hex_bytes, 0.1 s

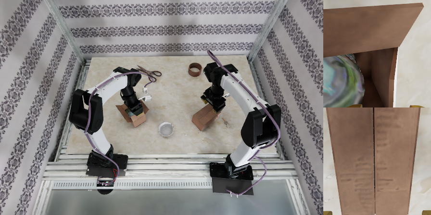R 225 771 449, 1 100 -2, 60 -2 -80, 51. L -148 817 445, 17 95 -25, 57 -31 -77, 26. Camera 925, -2 87 50, 100 2 0

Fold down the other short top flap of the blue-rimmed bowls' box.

8008008008008008006FA81279282A8118197FDB60
